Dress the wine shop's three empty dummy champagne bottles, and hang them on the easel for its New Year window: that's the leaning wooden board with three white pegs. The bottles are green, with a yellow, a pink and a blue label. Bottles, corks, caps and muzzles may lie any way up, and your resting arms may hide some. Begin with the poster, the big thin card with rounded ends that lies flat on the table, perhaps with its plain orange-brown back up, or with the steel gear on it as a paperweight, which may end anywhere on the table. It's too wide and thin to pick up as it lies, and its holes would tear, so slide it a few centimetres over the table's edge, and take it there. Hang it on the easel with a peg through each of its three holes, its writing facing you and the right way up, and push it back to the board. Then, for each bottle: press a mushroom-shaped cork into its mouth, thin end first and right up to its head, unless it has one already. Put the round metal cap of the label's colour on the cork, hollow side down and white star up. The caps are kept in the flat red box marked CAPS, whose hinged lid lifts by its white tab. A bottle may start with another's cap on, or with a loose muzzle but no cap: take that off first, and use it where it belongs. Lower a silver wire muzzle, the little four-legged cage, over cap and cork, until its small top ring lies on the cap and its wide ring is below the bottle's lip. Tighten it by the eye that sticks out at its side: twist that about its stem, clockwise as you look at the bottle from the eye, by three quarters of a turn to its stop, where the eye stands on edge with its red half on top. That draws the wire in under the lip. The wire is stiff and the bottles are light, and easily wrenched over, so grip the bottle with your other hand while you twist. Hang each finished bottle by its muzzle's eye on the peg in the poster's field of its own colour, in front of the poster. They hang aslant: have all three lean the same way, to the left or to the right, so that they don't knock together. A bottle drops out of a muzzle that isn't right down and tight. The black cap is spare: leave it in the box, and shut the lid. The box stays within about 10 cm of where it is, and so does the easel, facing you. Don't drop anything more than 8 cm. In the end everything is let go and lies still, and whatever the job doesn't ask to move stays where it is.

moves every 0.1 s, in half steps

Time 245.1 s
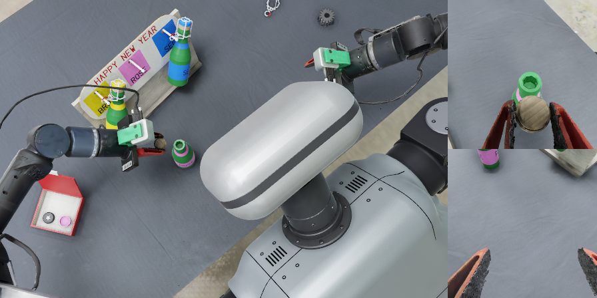C576 R551720342428570493493502600068 L470724307577563513518498402026

L553496507
L545498505
L539500503
L522506502
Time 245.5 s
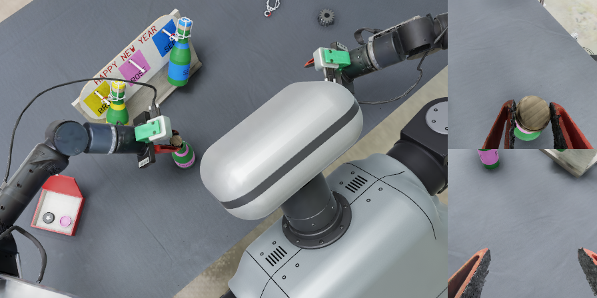C576 R551720342428570493493502600068 L477723308577563512517499401026

L508510499
L500508500
L500504500
hold
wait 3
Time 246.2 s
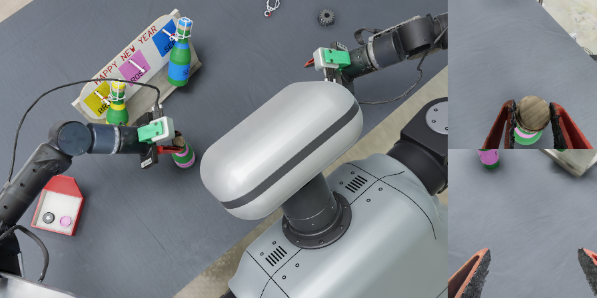C576 R551720342428570493493502600068 L478724308577563512516499401026

hold
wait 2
L499502502
hold
L499506502
